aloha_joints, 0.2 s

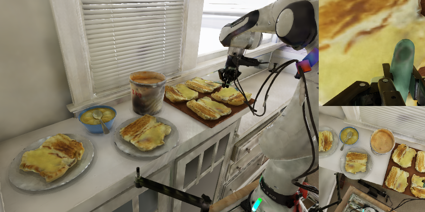R joints -13 1 -12 -118 8 118 -16, 508 -200 86, 3 12 -99, 20 97 13, 21. Camera -224 604 543, 76 -41 -50, -46 -89 2
[-0.221, 0.018, -0.207, -2.062, 0.145, 2.063, -0.277, 0.24]

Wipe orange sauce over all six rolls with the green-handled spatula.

[-0.196, -0.038, -0.180, -2.161, 0.168, 2.127, -0.229, 0.00]
